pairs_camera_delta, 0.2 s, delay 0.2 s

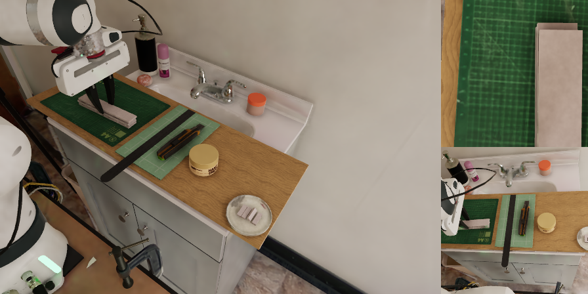R -317 -117 780, -5 71 70, 50 -59 64, 29. Camera 533, 7 -71 -70

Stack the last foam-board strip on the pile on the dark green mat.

position x=-6 y=-1 z=+4 rotation rx=+0.0 ry=-1.1 rz=+0.6 grip=-7
